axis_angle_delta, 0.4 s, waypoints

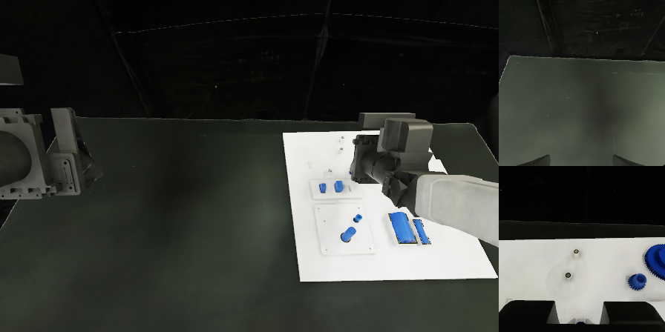R 467 -258 30, 77 -1 -63, -1 -100 0, 10. L 330 253 234, 75 0 -67, 1 -100 1, 73. Camera 136 -12 539, 56 1 -83, 0 -100 -2

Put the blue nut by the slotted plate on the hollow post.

right position: -0.4 3.9 5.5; rotation: 0.00 -0.94 0.34 13.0; gripper: 0.0
left position: 0.0 0.0 0.0
